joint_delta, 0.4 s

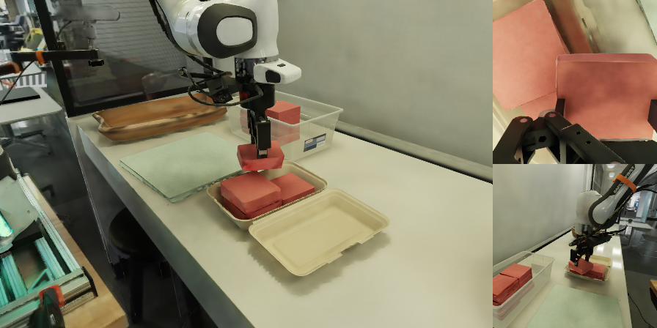R joints -43 20 21 -132 -16 150 24, 490 -186 88, -1 -1 -100, 55 84 -2, 77. Camera 25 -689 409, 58 68 -45, 75 -66 -5

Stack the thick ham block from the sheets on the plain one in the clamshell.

R434527532554493469293460
